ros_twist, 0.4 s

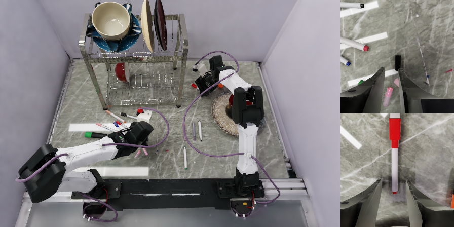R 511 -195 18, 34 36 -87, 73 -69 0, 41. L 221 119 64, 68 -17 -72, -25 -97 0, 24. Camera -172 20 956, 50 -3 -87, -1 -100 2

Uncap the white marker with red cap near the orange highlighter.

right_twist: {linear: {x: 0.001, y: 0.000, z: -0.015}, angular: {x: 0.00, y: 0.00, z: 0.00}}
right_gripper: {position: 0.000}
left_twist: {linear: {x: 0.000, y: 0.000, z: 0.000}, angular: {x: 0.00, y: 0.00, z: 0.00}}
left_gripper: {position: 0.024}
